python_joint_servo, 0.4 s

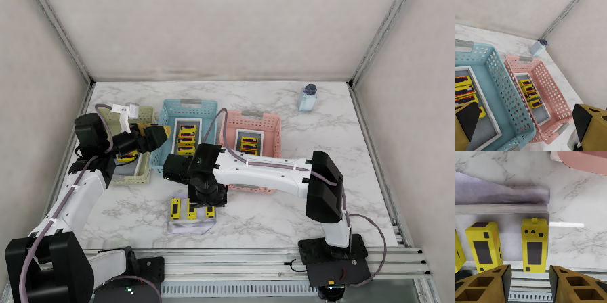R joints 68 116 102 -76 -1 70, 147 59 113, -1 2 -100, -6 -100 -2, 36. L joints 3 72 44 5 56 -18, 340 171 238, 53 -82 -22, -59 -54 61, 82. Camera -118 41 856, 50 -7 -86, -11 -99 1
right.servo_j([1.194, 2.018, 1.784, -1.323, -0.019, 1.226])
right.gripper.move(0.036)
left.servo_j([0.046, 1.261, 0.759, 0.083, 0.978, -0.311])
left.gripper.move(0.082)

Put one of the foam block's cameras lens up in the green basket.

right.servo_j([1.079, 1.775, 1.692, -1.400, -0.029, 1.114])
right.gripper.move(0.035)
